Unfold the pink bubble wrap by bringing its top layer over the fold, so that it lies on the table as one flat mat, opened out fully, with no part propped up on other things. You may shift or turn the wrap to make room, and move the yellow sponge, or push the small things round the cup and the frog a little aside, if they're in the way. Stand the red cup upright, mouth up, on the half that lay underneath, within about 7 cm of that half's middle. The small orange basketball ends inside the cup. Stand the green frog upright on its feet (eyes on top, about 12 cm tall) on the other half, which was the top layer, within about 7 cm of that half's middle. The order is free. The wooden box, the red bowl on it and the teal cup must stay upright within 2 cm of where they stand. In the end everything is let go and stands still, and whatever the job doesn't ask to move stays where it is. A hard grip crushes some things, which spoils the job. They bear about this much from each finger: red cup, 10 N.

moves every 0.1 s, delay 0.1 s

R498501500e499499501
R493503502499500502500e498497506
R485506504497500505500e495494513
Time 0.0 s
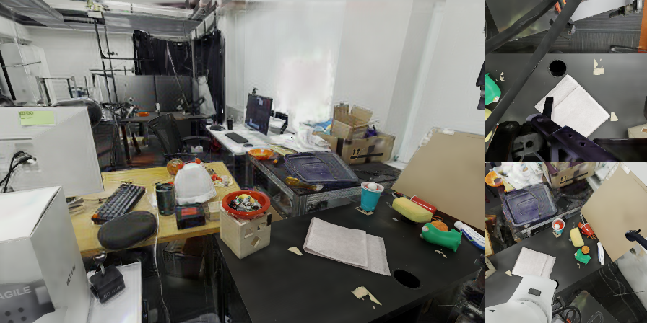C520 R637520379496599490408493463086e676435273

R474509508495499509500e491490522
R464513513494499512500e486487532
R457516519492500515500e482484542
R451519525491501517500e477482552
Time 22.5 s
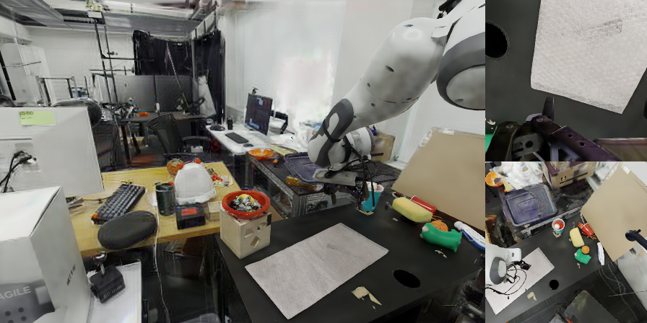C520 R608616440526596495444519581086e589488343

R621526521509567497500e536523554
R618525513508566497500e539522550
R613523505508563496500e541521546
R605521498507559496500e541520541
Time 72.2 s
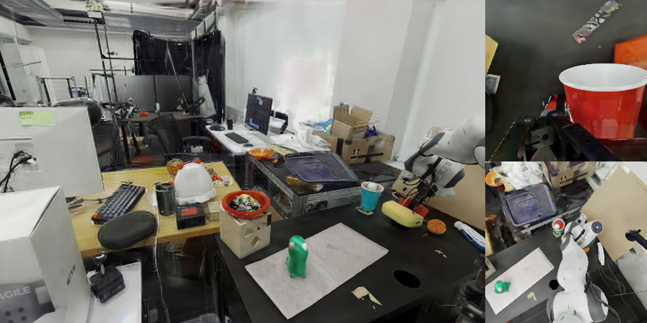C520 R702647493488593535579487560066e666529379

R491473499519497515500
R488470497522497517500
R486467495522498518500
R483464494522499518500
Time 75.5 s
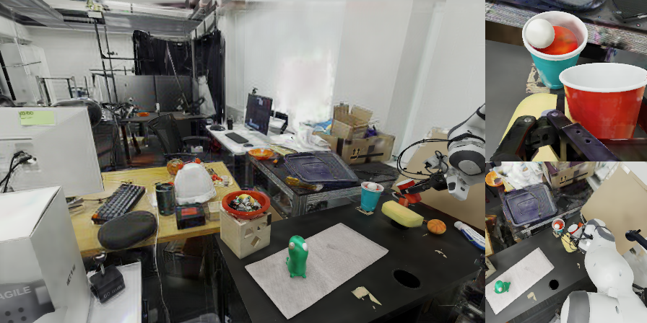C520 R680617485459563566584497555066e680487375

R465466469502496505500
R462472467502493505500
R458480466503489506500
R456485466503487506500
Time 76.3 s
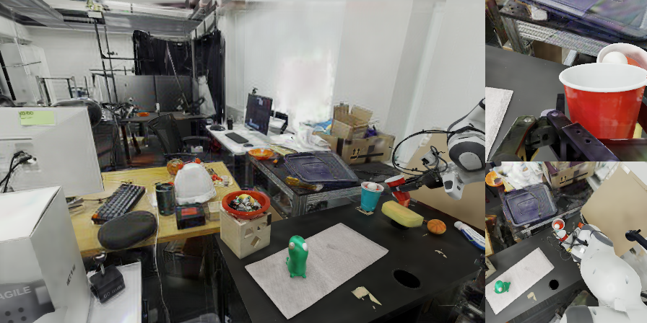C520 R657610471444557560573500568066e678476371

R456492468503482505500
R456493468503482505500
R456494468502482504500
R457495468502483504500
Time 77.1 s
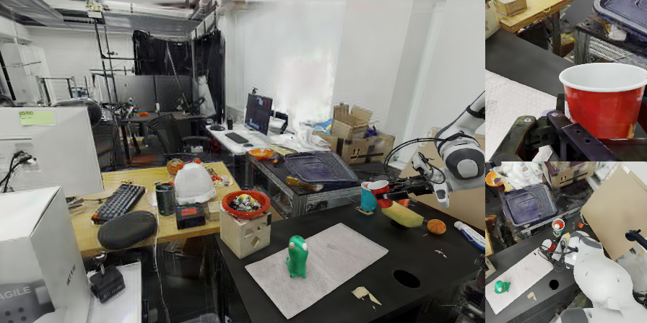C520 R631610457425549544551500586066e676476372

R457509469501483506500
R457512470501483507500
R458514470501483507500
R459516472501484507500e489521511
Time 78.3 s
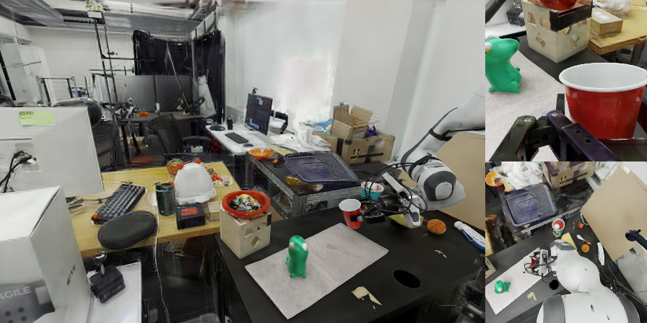C520 R595621436407534512513501599066e667491379

R468529479500485506500
R473535482500487506500
R483530487500490504500
R491532491499493504500
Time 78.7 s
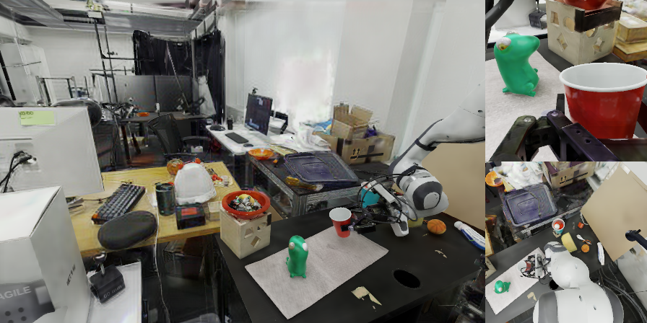C520 R585629431405530503503500600066e664500381

R497530494499495503500
R500526495499495502500
R502523495499495502500
R503521495499495502500
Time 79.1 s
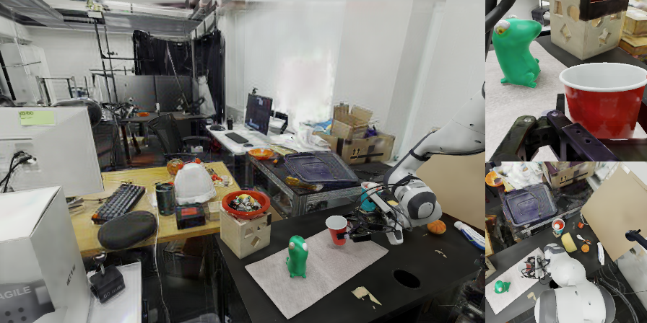C520 R584636431404529503503499600066e663508382

R506517495499495502500
R509515494499495501500
R511513493498495501500
R512511493498495501500
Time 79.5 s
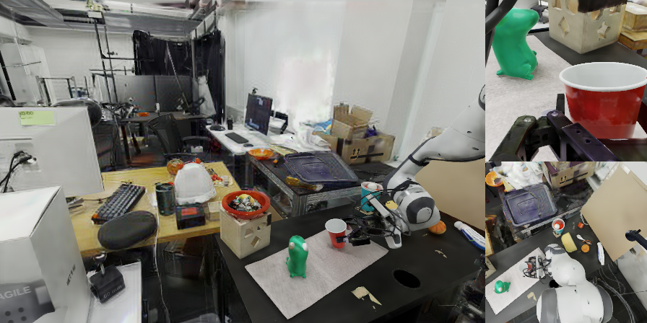C520 R586640432404529503503499600066e663512382

R512510493498495501500
R511510493498495501500
R510509492498495501500
R508507491497495502500
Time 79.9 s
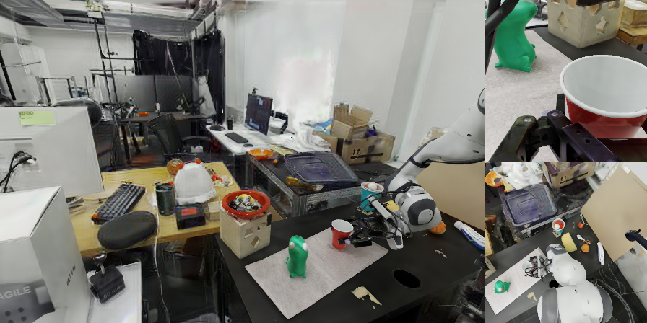C520 R587641433404529503502498600066e663513382

R506505490497495502500
R505504490497495502500
R505504490497495501500
R505503490497495501500
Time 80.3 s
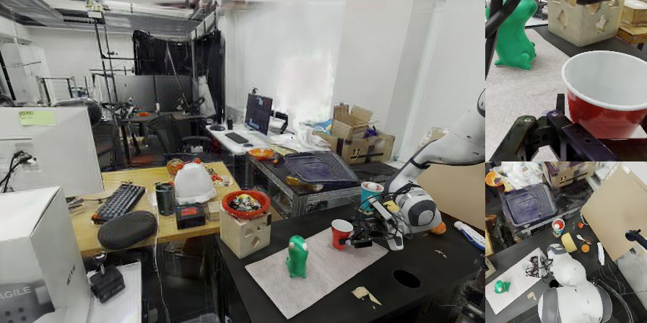C520 R588642432404528502501498600066e664515381

R505503492497496501500
R503502495497498501500
R501502498
hold
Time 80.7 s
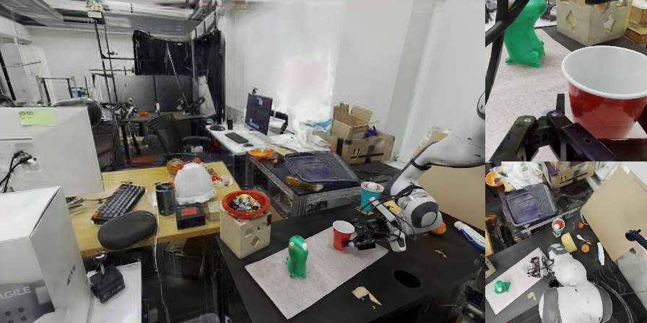C520 R589642430404527498498500600066e664516381

hold
hold
hold
hold
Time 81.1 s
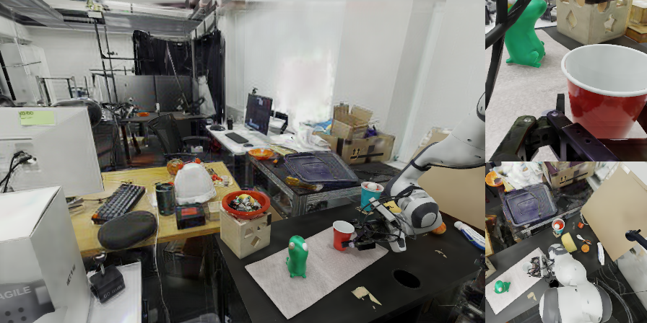C520 R589643430404527498498501600066e664516381

hold
hold
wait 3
R500500500500500499520
R500500500500500499520
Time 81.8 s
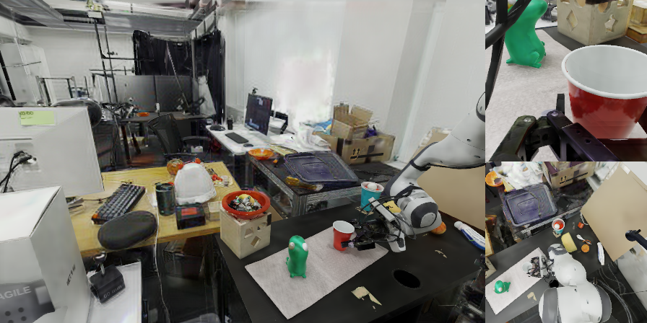C520 R589643430404527498498501600074e664516381

R500500500500500499517
R500500501500500499507
R512496501500500497500
R523492501500500494500
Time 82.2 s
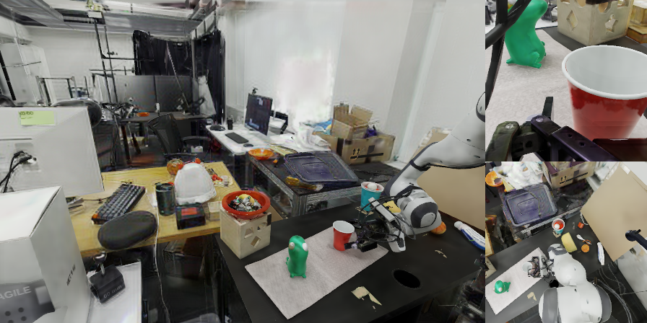C520 R589643430404527498498500600086e664515381

R529479501500500489500
R531466498500500485500
R524448495500500480500
R517433491500499477500
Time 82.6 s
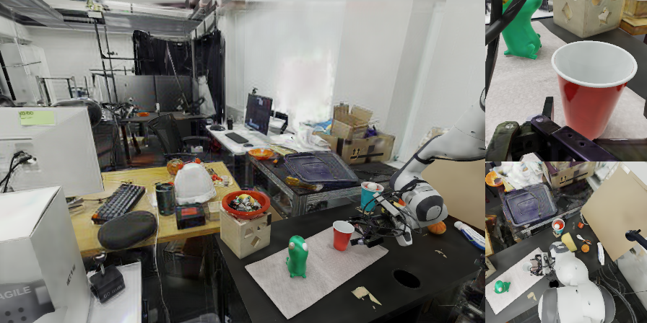C520 R597638434407537499499499600086e663505381

R512424487499499474500
R510420483499499473500
R510420480499500472500
R513422478499500472500
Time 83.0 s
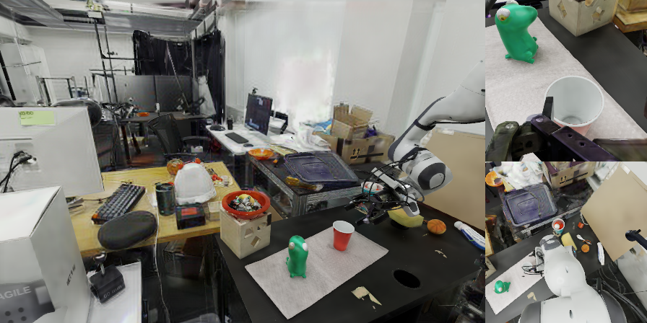C520 R599617436418557499499499600086e657479375

R513445477499500480500
R512467478499500487500
R512489479499500494500
R513503482498500496500
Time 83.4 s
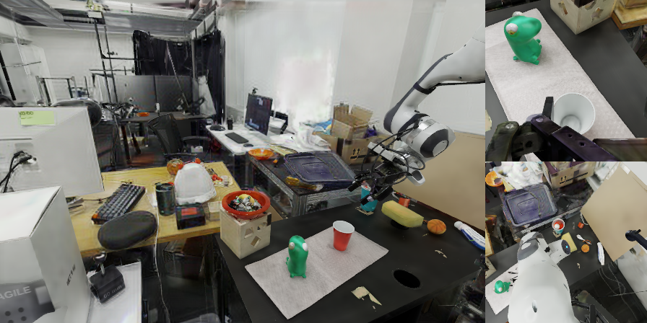C520 R599601434428569500499499600086e650461366

R511508486499500497500
R508506490
R504503493
R501500497
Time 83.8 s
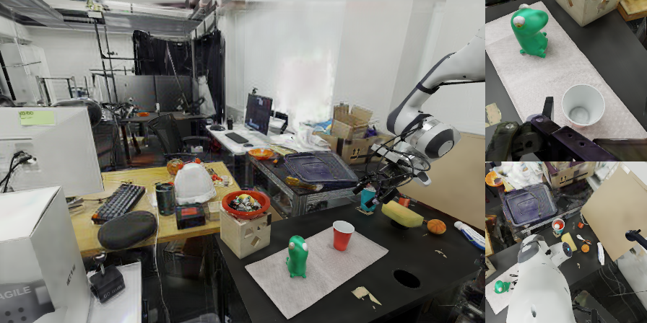C520 R602604431430571499499501600086e650460365

R500498499
R499496500
R498496500
R499497500
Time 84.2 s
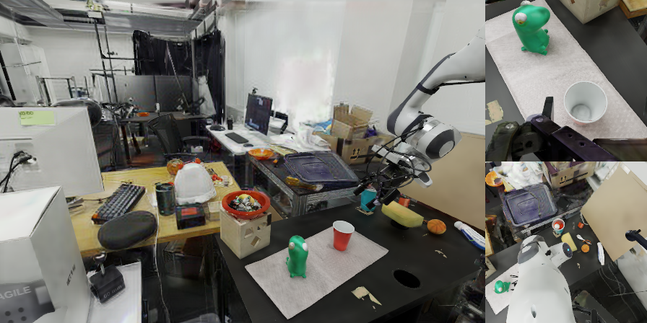C520 R602604431430571499499501600086e651460365

R499498500
hold
hold
hold
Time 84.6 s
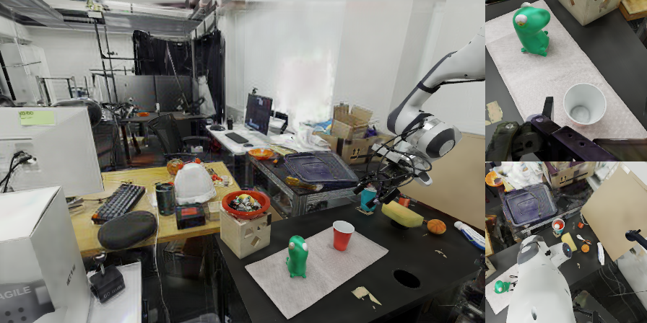C520 R602603430430571499498500600086e651459365

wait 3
R503502503499501500500e501503502
R513507511498503498500e504506505
R529514523496507495500e509512509
R548522537493513491500e515519514
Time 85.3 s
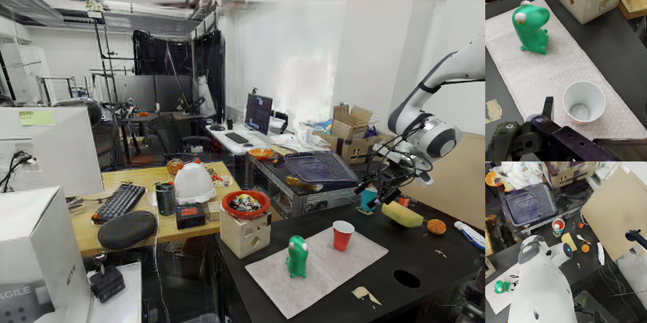C520 R607604432432573500501501600086e653460366

R566530551491519489500e520528520
R581537561490524487500e525537524
R594543566490528486500e529544526
R605546567490531486500e532550527
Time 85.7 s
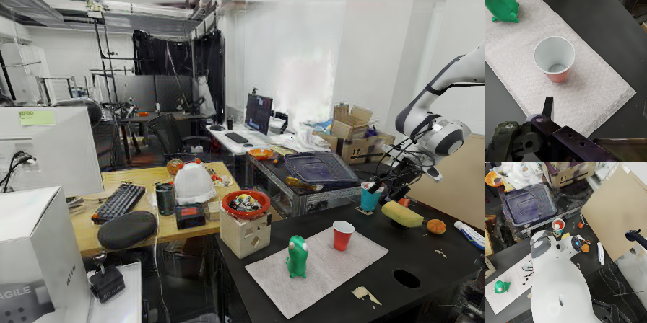C520 R628610445443582507520505598086e659465368

R611546566492533486500e534553525
R615545562493534486500e535555522
R615542557495534487500e534556519
R610538550496533488500e532554515
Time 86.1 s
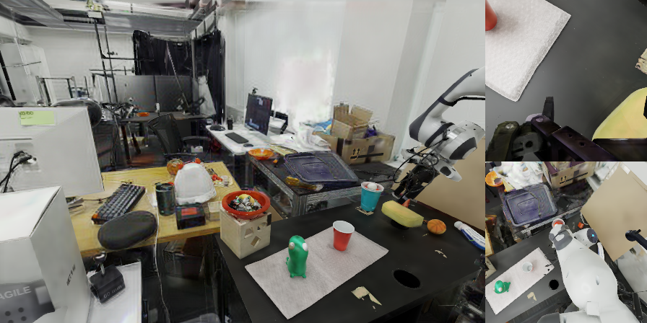C520 R664619461461590518551505586086e670475373

R600534543498530490500e528551512
R586530535499527492500e523547510
R567525528500522494500e517541508
R545521520500516496500e509533507
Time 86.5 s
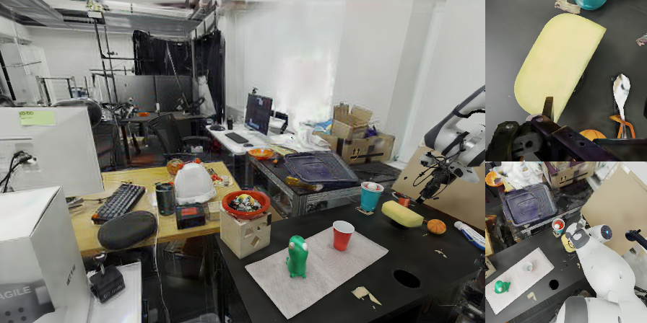C520 R693625471476593527572499569086e679484374

R523517514499509497500e503525506
R509514510499505499500
R502512508498503499500
R500511506499503500500
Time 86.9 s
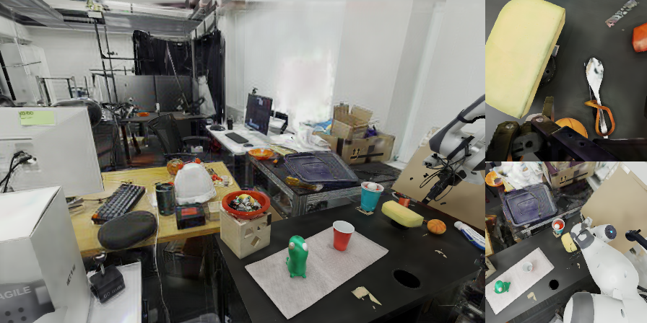C520 R699626473479594529576497565086e682488375

R499511505498503500500
R499511504
R499511503
R499508502
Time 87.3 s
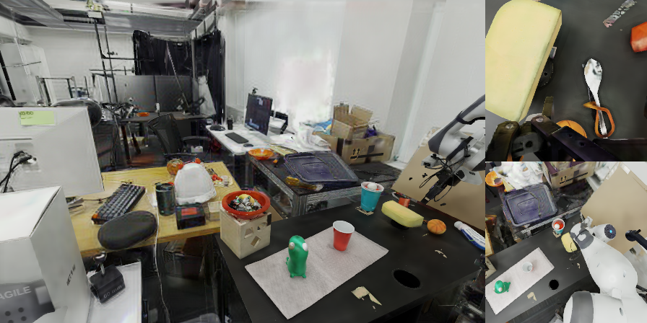C520 R698628474480594528578498563086e681490375

R501505501
R502501500
R502498499
R501497498
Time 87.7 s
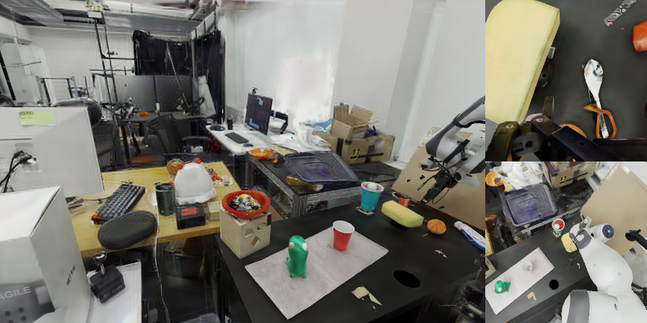C520 R699630475481594528578497562086e681492376

R499497498
R498498497
R498498497
R498498498
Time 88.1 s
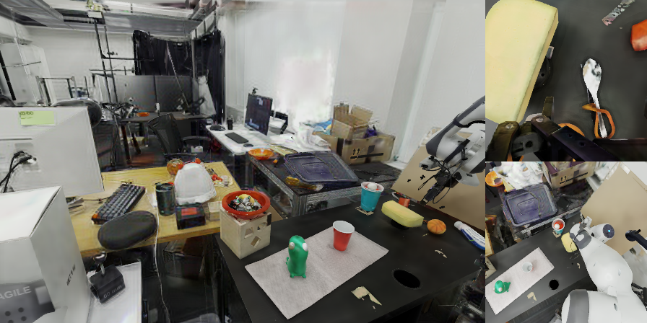C520 R699630475480594528578498563086e681492376

R499498498
R499498498
R500497499
R500497499
R497510499500500500460
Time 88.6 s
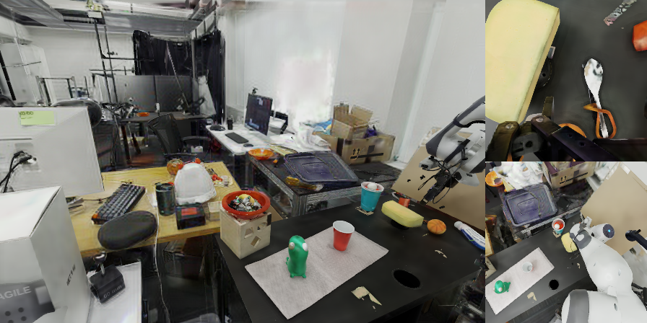C520 R699629475480594528578498563084e680492376

R495523499500500500460
R493535500500500500460
R492545502501500500460
R493550506502500499460
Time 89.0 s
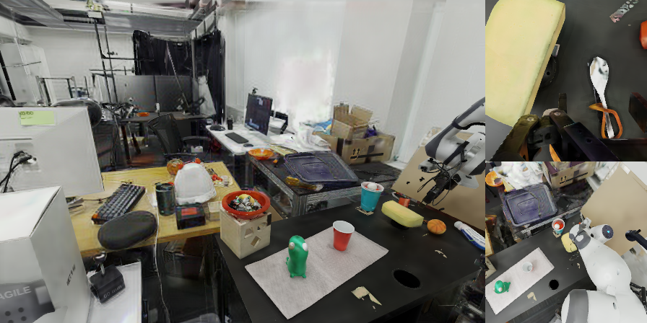C520 R697634472479594526578500563052e680495377

R495552509503500499460
R498549512504500498460
R501546513504501498468
R502537513505501498478
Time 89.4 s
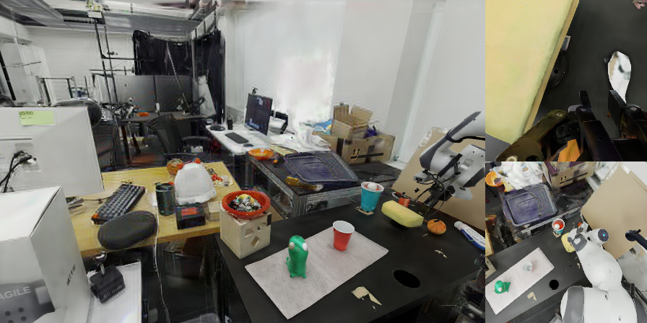C520 R695648472479595524577501563007e680505378

R503529513505501498488
R509520517504501499500
R514513520504501499500
R518509522504501499500
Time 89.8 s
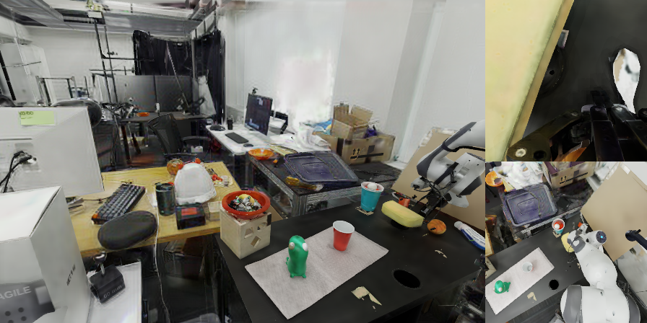C520 R696652474480595525577499563000e680512378

R520509520
R522509519
R522510518
R522511518
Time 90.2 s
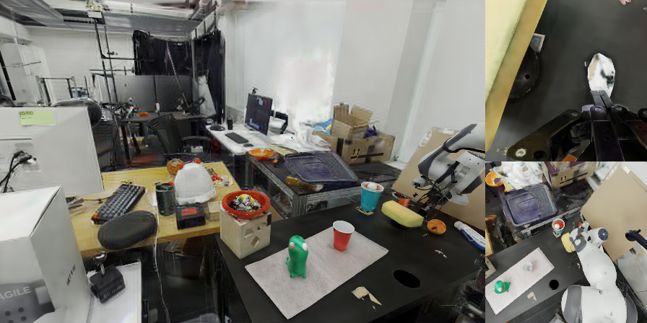C520 R701651478480594526577498564000e680516378

R522512518
R516512514
R511512511
R503501504
